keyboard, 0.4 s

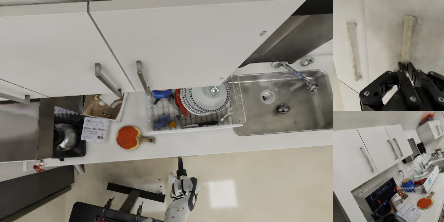R 110 1444 -127, -8 56 83, -4 -83 56, 17. Camera 1167, 1 99 16, 100 -1 0

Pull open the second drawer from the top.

> d3 s47 x17
